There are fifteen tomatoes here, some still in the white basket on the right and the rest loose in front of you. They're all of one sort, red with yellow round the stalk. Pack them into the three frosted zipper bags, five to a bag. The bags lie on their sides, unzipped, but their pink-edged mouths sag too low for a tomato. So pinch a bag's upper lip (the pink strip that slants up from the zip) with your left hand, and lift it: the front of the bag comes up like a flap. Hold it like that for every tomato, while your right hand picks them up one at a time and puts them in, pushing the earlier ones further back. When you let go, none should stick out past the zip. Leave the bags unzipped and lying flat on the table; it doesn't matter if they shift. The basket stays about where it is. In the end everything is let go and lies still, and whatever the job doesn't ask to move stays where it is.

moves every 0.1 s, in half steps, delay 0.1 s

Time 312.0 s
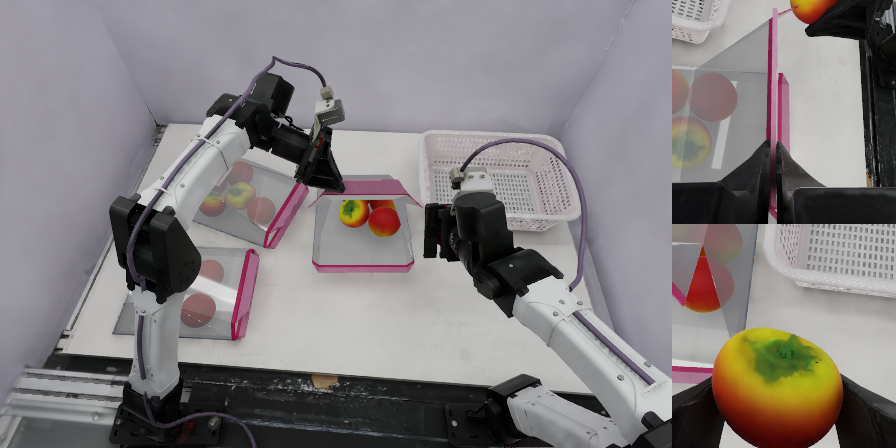C555 R547665358498556583600500503070 L498648374590541484498467406004

R457512473510516501490
R440518469510514501490
R455518475508512499490
R460524480508516497490
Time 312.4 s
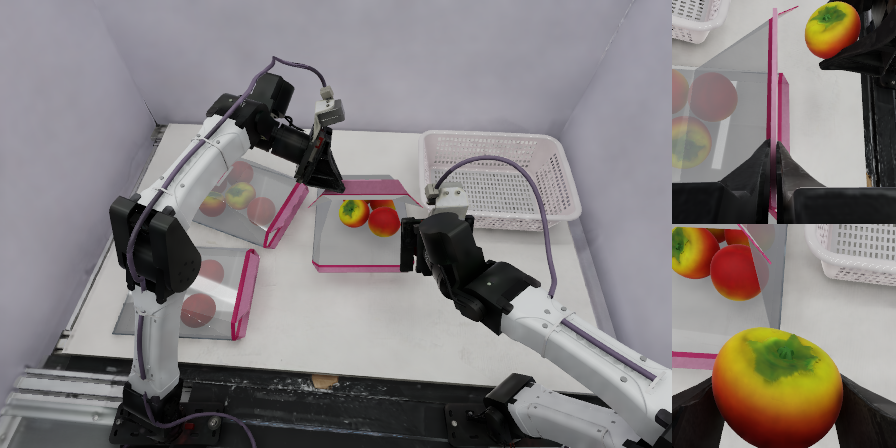C555 R534667352496553585600501504070 L498648374590541484498467406004

R458524483508518497490
R441528478508514497490
R454522483508512499490
R455514493510514501490
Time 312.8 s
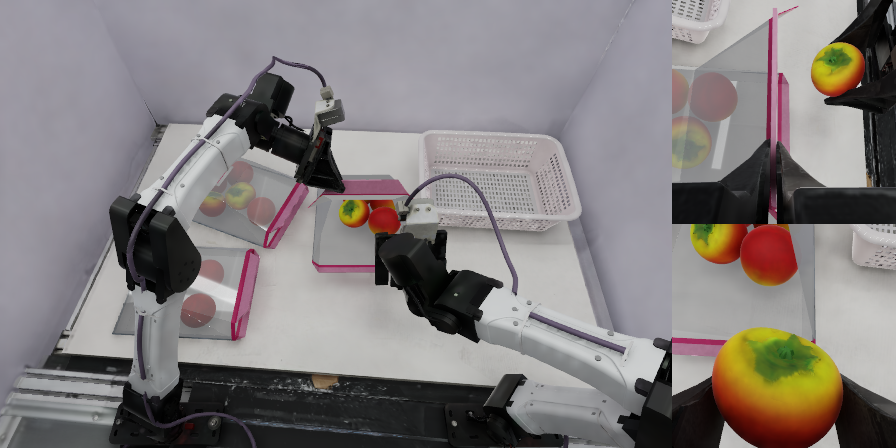C555 R524672348497553585600499504070 L498648374590541484498467406004

R450508500512516503490
R431512498512512501490
R442502501512512503490
R441496511515512504490
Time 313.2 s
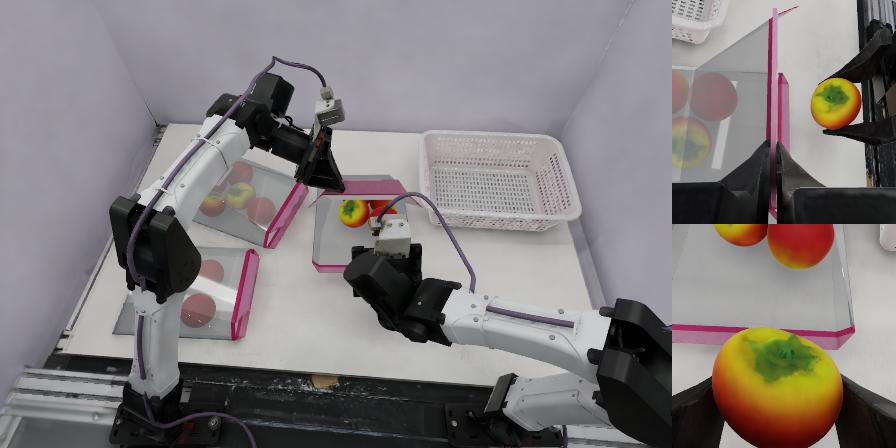C555 R514678346499552585600497502070 L498648374590541484498467406004

R440494519519512506490
R426502522519510504490
R445500516514508502490
R458498539520508502490
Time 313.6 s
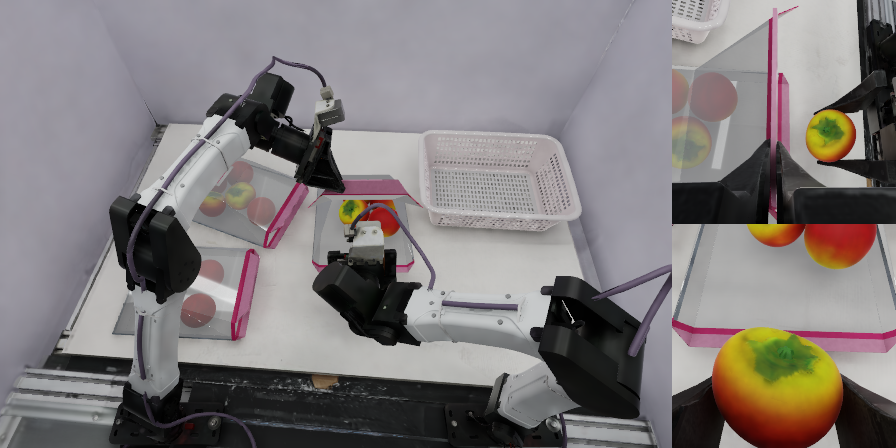C555 R505681347500549587600498501070 L498648374590541484498467406004

R469494562527510503490
R473492565527510503490
R485494578530508499490
R496484591532506500490
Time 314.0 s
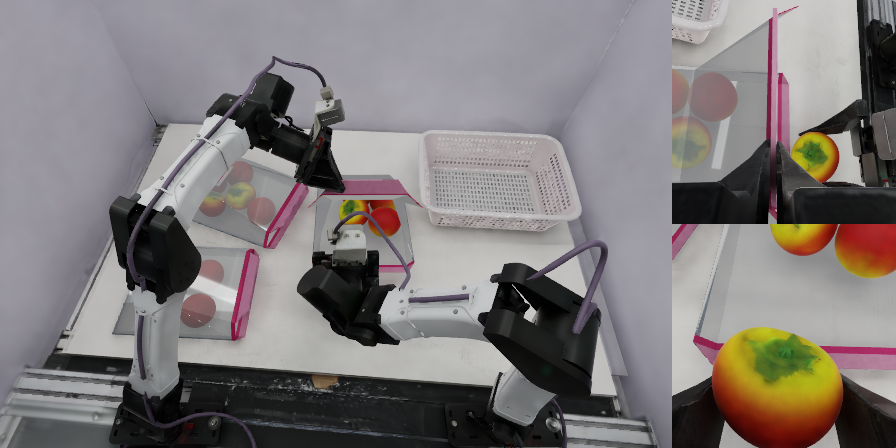C555 R497687352500543590600499501070 L498648374590541484498467406004

R504482602536506500490
R511490599536506496490
R512494569528504495490
R511494557524502495490
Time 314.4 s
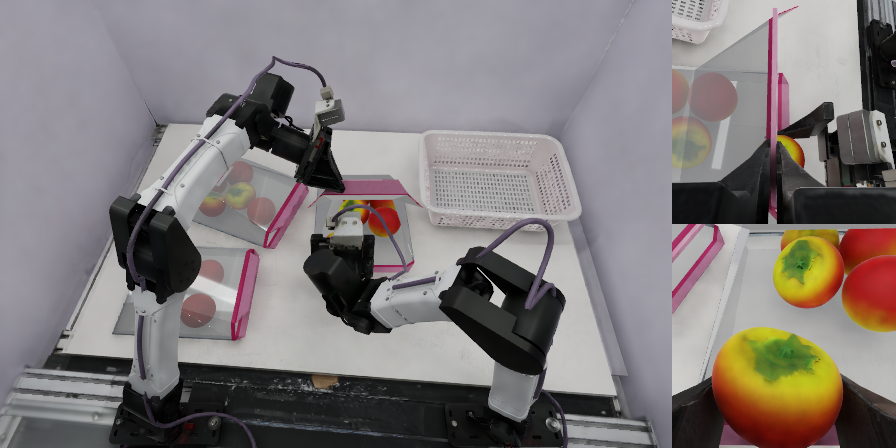C555 R496687367502530595600501498070 L498648374590541484498467406004

R508490549520500496490
R510494549518500496490
R509500543513500494490
R502498536512498497490
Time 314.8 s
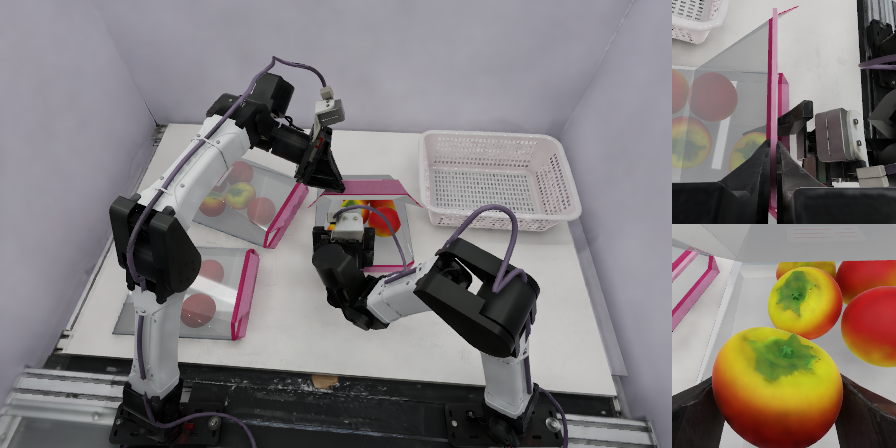C555 R497688374503521598600501497070 L498648374590541484498467406004

R497492530512498497490
R495490529510498499490
R495488529510498499490
R495486527508498499490
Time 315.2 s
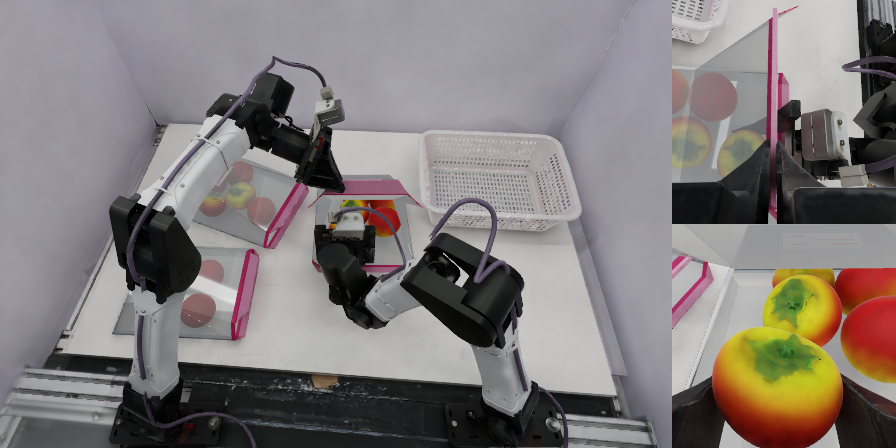C555 R498689377503517598600500497070 L498648374590541484498467406004

R495486525506498499490
R496488521
R496490517
R497492510
